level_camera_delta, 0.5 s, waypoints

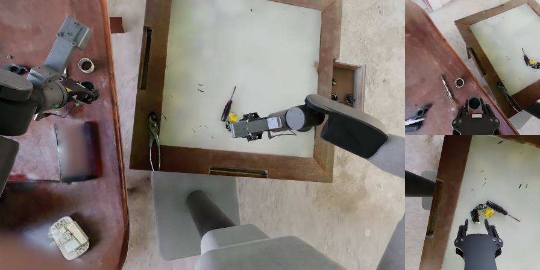R 288 794 66, -26 97 -4, -16 0 99, 49. L -189 652 152, 17 94 31, 87 1 -49, 35. Camera 849, 17 98 5, 99 -17 0

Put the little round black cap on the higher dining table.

R497532496500500500501 L500549499499500500494
